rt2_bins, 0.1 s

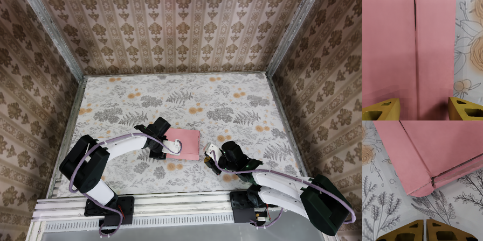R 177 -120 40, 40 60 -69, 83 -56 -1, 0. L 226 77 39, 10 -27 -96, -98 14 -14, 35. Camera -146 25 935, 52 -3 -86, -5 -100 1

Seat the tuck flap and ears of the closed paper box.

0 128 128 128 128 128 128 255 128 128 128 128 128 128 159
